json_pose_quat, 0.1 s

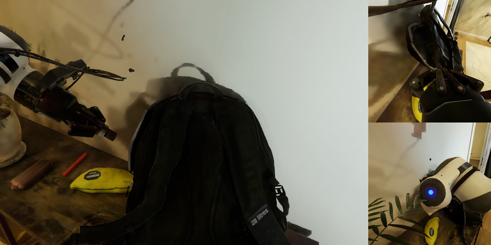R 636 43 231, 29 -80 -52, -92 -37 7, 0. Camera 261 -336 546, 79 38 -48, 45 -89 3
{"arm": {"position": [0.636, 0.043, 0.231], "rotation": [0.297, 0.733, -0.474, 0.388], "gripper": 0.000}}

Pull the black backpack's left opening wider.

{"arm": {"position": [0.644, 0.030, 0.219], "rotation": [0.297, 0.732, -0.476, 0.387]}}
